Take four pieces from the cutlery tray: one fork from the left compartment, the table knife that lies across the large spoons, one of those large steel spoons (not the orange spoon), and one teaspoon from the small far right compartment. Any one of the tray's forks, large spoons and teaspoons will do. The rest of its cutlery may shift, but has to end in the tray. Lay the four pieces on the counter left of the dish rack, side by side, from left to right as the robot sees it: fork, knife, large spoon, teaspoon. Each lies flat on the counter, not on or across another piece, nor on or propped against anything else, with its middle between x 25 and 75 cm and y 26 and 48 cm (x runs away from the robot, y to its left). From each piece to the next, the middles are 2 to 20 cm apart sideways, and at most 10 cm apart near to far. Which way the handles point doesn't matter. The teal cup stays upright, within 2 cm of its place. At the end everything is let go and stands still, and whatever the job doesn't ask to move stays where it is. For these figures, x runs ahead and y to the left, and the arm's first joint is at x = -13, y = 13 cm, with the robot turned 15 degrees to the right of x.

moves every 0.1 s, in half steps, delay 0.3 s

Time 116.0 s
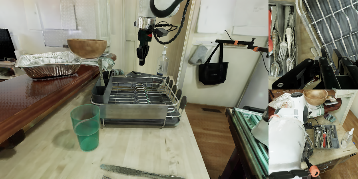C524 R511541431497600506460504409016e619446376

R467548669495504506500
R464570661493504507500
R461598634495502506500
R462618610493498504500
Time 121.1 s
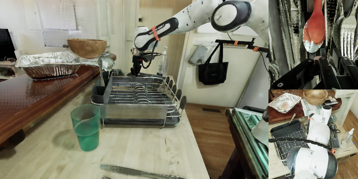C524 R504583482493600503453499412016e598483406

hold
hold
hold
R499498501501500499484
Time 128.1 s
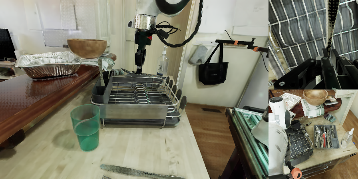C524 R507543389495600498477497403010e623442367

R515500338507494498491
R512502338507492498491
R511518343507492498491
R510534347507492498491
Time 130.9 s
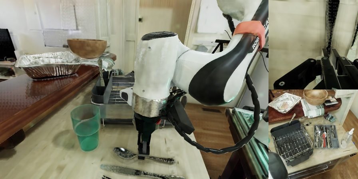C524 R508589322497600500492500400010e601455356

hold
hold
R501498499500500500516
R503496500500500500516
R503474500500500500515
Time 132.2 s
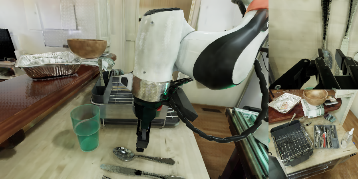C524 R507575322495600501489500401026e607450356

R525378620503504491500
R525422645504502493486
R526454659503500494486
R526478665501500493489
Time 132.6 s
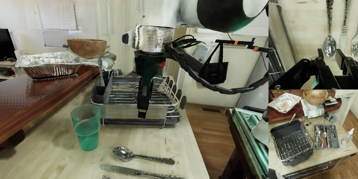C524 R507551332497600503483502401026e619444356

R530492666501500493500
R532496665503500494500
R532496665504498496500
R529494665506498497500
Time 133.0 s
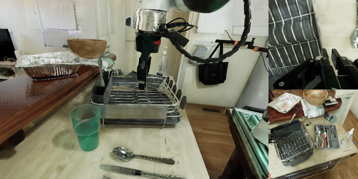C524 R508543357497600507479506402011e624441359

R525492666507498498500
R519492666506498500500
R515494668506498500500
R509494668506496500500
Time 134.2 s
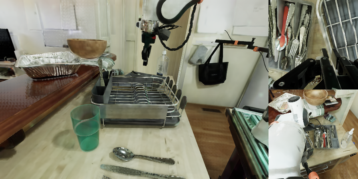C524 R517543436499598519471518406011e622444374

R487506683506498500500
R487522683507498498500
R485536682507498498500
R484560666504496498500
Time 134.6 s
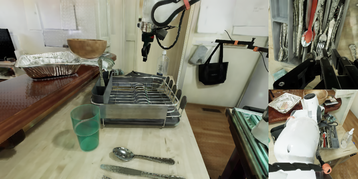C524 R519542462499597523468521408011e617449383

R480578652504496498500
R477596629
R476608612
R477616591499494501500
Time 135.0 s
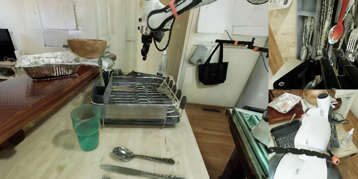C524 R520547487499596527466525410011e611458394

R478618578499494501500
R480598559499494501500
R482578546499494501500
R484544532499494501500
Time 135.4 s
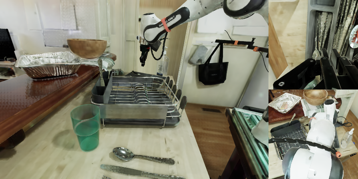C524 R519563501500596528465526410011e605471403

R487518523499494501500
R489502517499494501500
R492496514499494501500
R496500507497494500500
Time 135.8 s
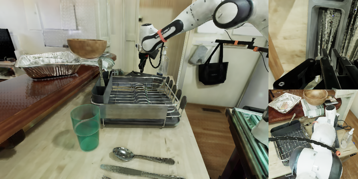C524 R518575506500596528465527410011e602480408

R499506501
R498508496
R500506492
R500502492
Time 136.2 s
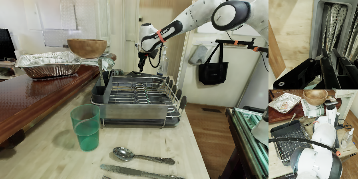C524 R517574509499596530468528409011e601482409

R501500493
R501498496
hold
hold
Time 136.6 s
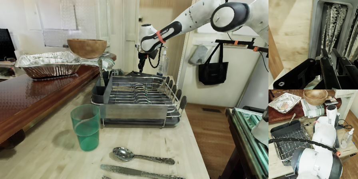C524 R517576509499596528468526409011e601483409

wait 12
R503512503
R502524507
R502536510
R502544513
R499540513
R493536516
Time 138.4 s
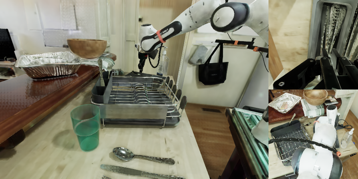C524 R517576509499596527468526409011e601483409

R489530517
R486526520
R484522520504500504500
R482522522504500504500
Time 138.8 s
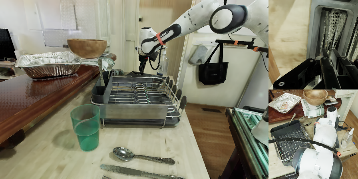C524 R519581508501597526468525408011e601485410

R482522522506500505500
R482522522506500505500
R485522522504500504500
R485518522504500504500
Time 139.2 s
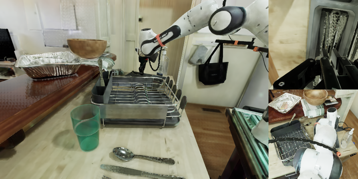C524 R519583509501597525468525408011e601486411

R484514520504500504500
R485512519504500504500
R485510516504500504500
R485510516504500504500
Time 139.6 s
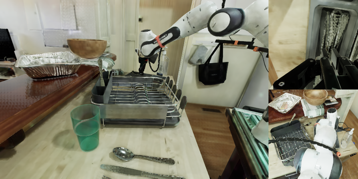C524 R519584509501597526468525408011e600488411

R486510515504500504500
R492508512
R496506507
R499504504
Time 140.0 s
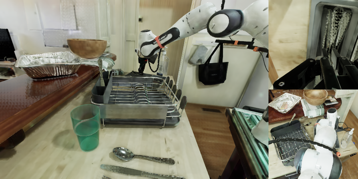C524 R518585510500596526468525409011e600489412

hold
hold
hold
hold
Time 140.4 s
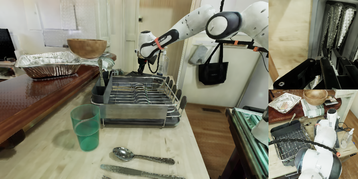C524 R517586512499596527468526409011e600491412

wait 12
R500498497500500500489
R501498499500500500489
R501498499500500500492
R501498499500500500495
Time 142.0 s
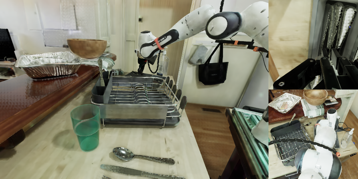C524 R517586512499596528468526409010e600491412

R501498499500500500495
R501498499500500500495
hold
hold
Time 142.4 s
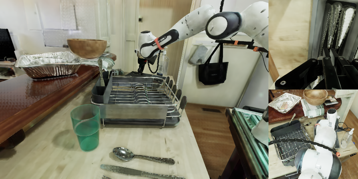C524 R517586512499596528468526409005e600491412

hold
hold
hold
hold
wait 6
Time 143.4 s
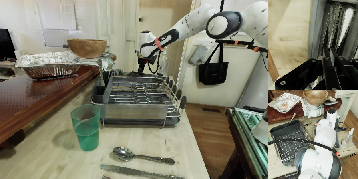C524 R517586511499596528468526409006e600490412

R498490496
R497478494
R495456490
R494438489
R495430485
R499428480
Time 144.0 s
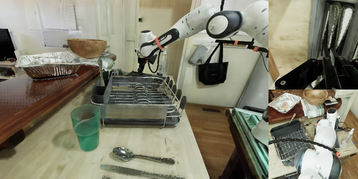C524 R517584511499596528468526409006e600489411

R505452480496500496495
R508474483496500496495
R510494487494500497495
R508506491494500497495
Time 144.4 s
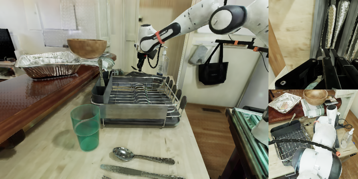C524 R515574511497595530468527409006e600485410

R507506493494500497495
R505504494
R503502494
hold
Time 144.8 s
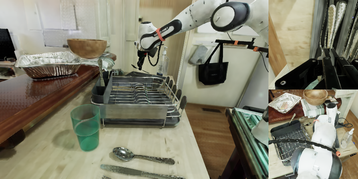C524 R515572509498596529468527409006e601483409

hold
R497496500
R497496503
R499496504
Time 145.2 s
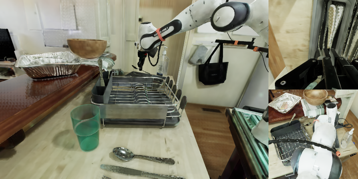C524 R516573509499596528468526409006e601483409

R497498506
R497500503
R497502503
R496502502
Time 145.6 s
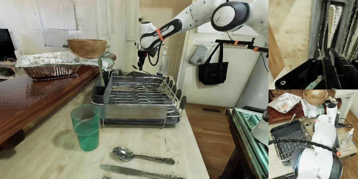C524 R516572508499596527467525409006e601483409

R497504503
R497504503
R497504503
R499504501
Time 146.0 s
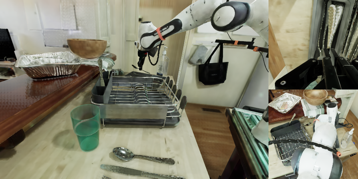C524 R516572509499596527468525409006e601483409

R497504503
R499504501
hold
hold
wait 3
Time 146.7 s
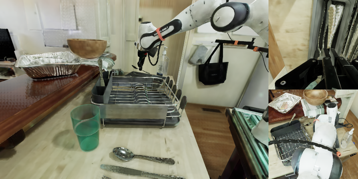C524 R516572509499596527468525409006e601483409

R500478494
R500458489
R502420472
R504386455
R508364419
R512356391
R517384351498500493495
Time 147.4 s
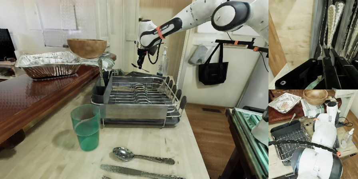C524 R515567509497596528468526409005e602481408

R523414324497500489495
R527454305497502489495
R532482300498502487495
R538498302501502487495
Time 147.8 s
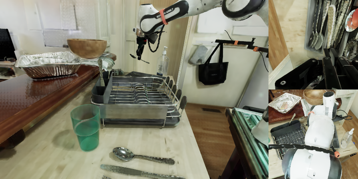C524 R511547497497596528470525408005e604470401

R541502305503500489495
R543500309504500490495
R543498312504500490495
R540496315505502491495
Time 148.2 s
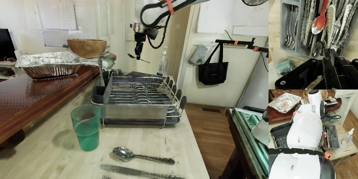C524 R508543469500597524474524406005e608457388

R540496318507502490495
R539496319507502490495
R537496323507500490495
R536496328507500493495
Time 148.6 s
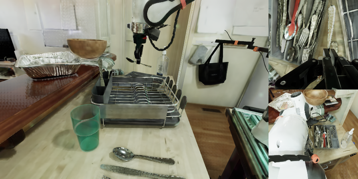C524 R508544440503597523477523405005e613450378

R535496332507500493495
R533496334508502491495
R531496336508502491495
R528496337510502493495
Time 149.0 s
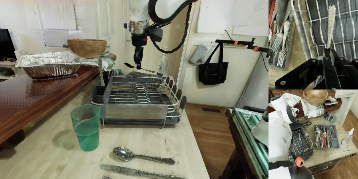C524 R507543412507597522481523405005e616446370

R525496339508500494495
R525496342508500494495
R521496344508502494495
R517496345508502494495
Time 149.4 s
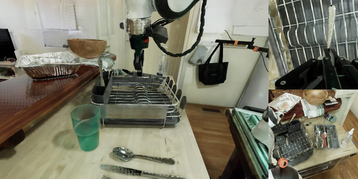C524 R507543384510597522484523404005e617445364

R510498344508502494495
R506522348507502493495
R501548353505502491495
R503590390505504494495
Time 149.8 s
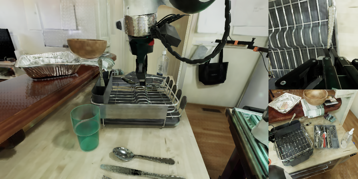C524 R509543357512596523488525404005e615445358

R505622425504504496495
R508646474507506498495
R507658507506506503495
R511648524507504504495
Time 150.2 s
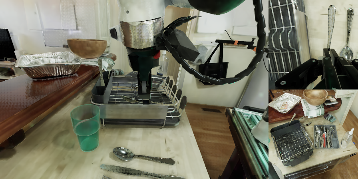C524 R511549334516596523492525403005e610449353

R514632529507504507495
R512604525507504507495
R512584519507504507495
R510560515507502507495
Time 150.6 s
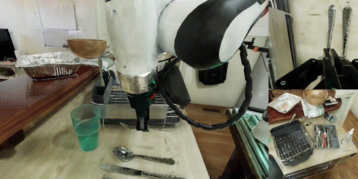C524 R511572332519596523492525403005e601455353

R507546513507502507495
R509534511507502507495
R507528510507502507495
R507520510507502507495
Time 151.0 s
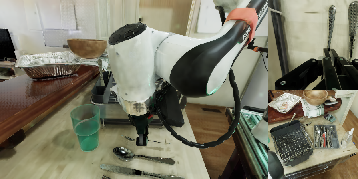C524 R512585333519595523491525404005e596459354

R509512511507502507495
R507508513507502507495
R506506511506502508495
R506504511506502508495
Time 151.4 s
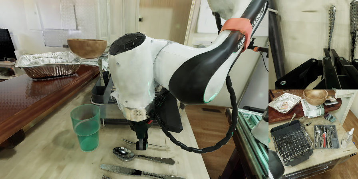C524 R512588333519595523491525404005e595461354

R509504511507502507495
R512502511506502505495
R510498507504502504495
R507494504
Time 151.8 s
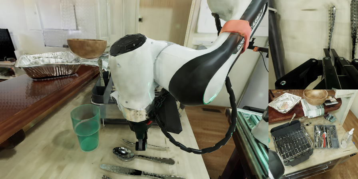C524 R511589334518596523491525404005e595461354

R506492503
R503494503
R501496501
hold
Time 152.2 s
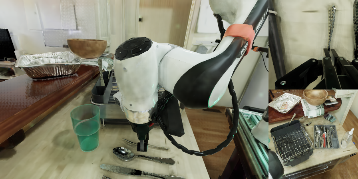C524 R513590334516595525489527404005e596460353

hold
hold
hold
hold
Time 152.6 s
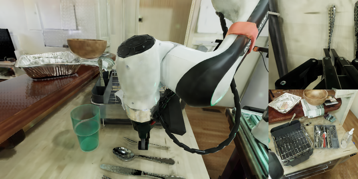C524 R513589335516595525489527404005e597459353

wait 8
R497500497500500500520
R497498497500500500520
R496480493500500500519
R493462487500500500510
R491432480496500502500
R494406475493500502500
